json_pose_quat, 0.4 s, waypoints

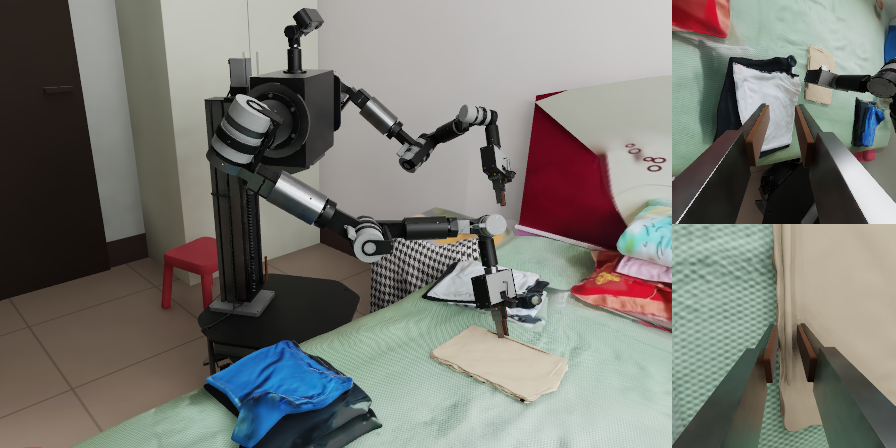R 733 -263 22, 26 -33 -91, -55 -82 15, 17. L 715 80 292, 17 -59 -79, -43 -76 48, 22. Base. Camera 593 -1601 798, -22 91 -34, 97 24 0
{"right": {"position": [0.733, -0.263, 0.022], "rotation": [0.129, 0.939, -0.267, 0.173], "gripper": 0.017}, "left": {"position": [0.715, 0.080, 0.292], "rotation": [0.289, 0.927, -0.184, 0.150], "gripper": 0.022}, "base": [0.000, 0.000, 0.000]}

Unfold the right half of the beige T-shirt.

{"right": {"position": [0.734, -0.264, 0.024], "rotation": [0.130, 0.939, -0.268, 0.174], "gripper": 0.000}, "base": [0.000, 0.000, -0.001]}
